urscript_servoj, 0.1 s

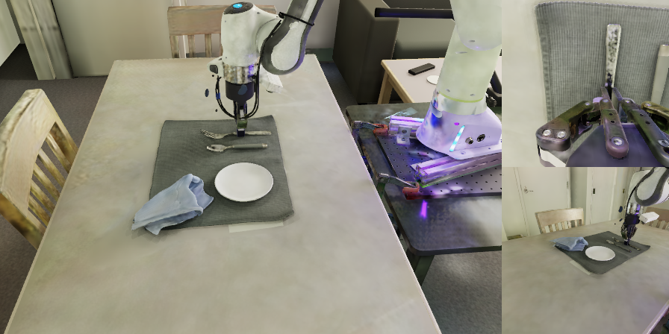R joints -31 31 17 -127 -20 156 -1, 532 -106 16, 0 0 -100, -4 100 0, 10. Camera 576 875 689, -6 -77 -63, -100 7 0
servoj([-0.5375, 0.5414, 0.3039, -2.2088, -0.3519, 2.7168, -0.0215])
rq_move(227)

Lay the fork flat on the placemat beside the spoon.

servoj([-0.5375, 0.5414, 0.3039, -2.2088, -0.3519, 2.7168, -0.0206])
rq_move(163)
